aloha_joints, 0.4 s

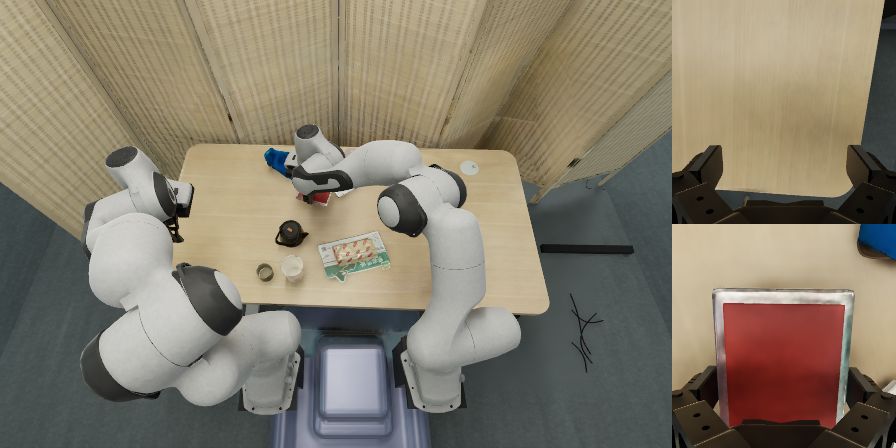R joints 11 47 25 -90 -22 131 -73, 589 121 58, -1 1 -100, 95 -31 -2, 83. L joints 11 -19 24 -144 10 126 72, 348 495 258, 0 0 -100, -100 -1 0, 85. Camera -141 31 1173, 47 1 -88, -1 -100 -1
[0.190, -0.340, 0.421, -2.519, 0.167, 2.197, 1.260, 1.00, 0.197, 0.812, 0.434, -1.573, -0.390, 2.293, -1.270, 0.97]

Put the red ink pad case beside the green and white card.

[0.190, -0.340, 0.421, -2.519, 0.167, 2.197, 1.260, 1.00, 0.184, 0.735, 0.448, -1.613, -0.375, 2.258, -1.271, 0.80]
